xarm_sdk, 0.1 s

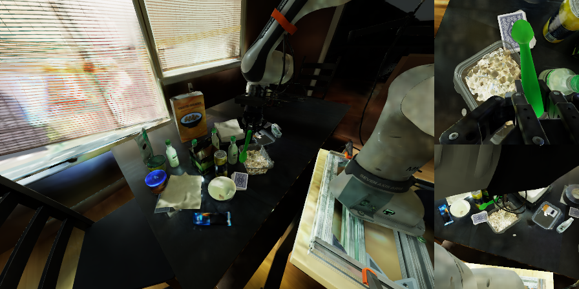R 411 -11 183, -7 33 -94, 98 20 -1, 22. Camera 201 494 551, 49 -62 -61, -81 -59 -5
arm.set_servo_cartesian([410.8, -11.0, 182.8, -179.5, -19.6, 101.3])
arm.set_gripper_position(210)

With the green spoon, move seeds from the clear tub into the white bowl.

arm.set_servo_cartesian([421.1, -44.9, 168.6, -178.5, -24.6, 109.7])
arm.set_gripper_position(2)
